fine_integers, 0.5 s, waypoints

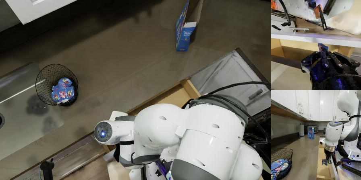R 232 217 -47, 8 -22 -97, -27 93 -23, 9. Camera 33 228 1068, 34 -10 -94, -28 -96 0
23221,21684,-4692,-4300,30416,-3567,937

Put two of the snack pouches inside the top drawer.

24539,22581,-9339,-4006,30736,-3183,11
